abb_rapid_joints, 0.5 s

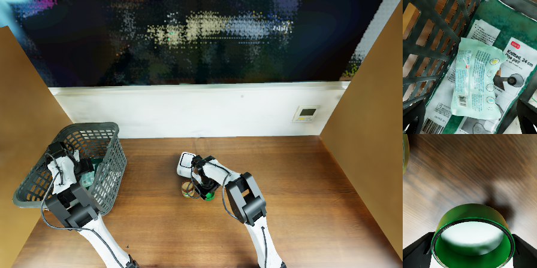R joints 31 131 100 -65 1 -9, 354 -30 19, -7 -5 -100, 65 -76 -1, 67. L joints 40 134 126 -58 0 10, 422 613 127, 32 26 -91, 51 -85 -6, 91. Camera -48 -7 894, 69 1 -73, 0 -100 -2
T_ROB_R: MoveAbsJ [31.5,131.0,100.1,-64.5,0.8,-8.5], vmax, fine, tool0;
T_ROB_R: g_MoveTo 66.6;
T_ROB_L: MoveAbsJ [39.8,134.2,126.3,-57.6,0.3,10.3], vmax, fine, tool0;
T_ROB_L: g_MoveTo 91.4;

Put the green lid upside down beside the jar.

T_ROB_R: g_MoveTo 83.1;
T_ROB_L: MoveAbsJ [40.6,136.1,125.1,-56.4,2.6,11.6], vmax, fine, tool0;
T_ROB_L: g_MoveTo 91.8;
